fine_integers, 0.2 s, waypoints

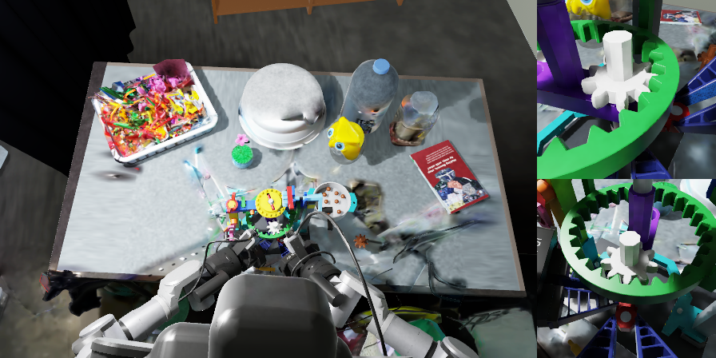R 365 -59 142, 63 54 -56, 65 -76 1, 18. L 396 -28 108, 63 -71 -30, -75 -66 -1, 12. Camera 39 -12 1326, 40 0 -91, 5 -100 2
36512,-5854,14158,-23607,-8791,-12640,1754,39564,-2846,10763,20100,-9119,14784,1177

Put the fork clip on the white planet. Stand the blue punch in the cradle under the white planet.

36931,-5535,14177,-23607,-8791,-12640,284,39562,-2846,10748,20098,-9149,14797,0
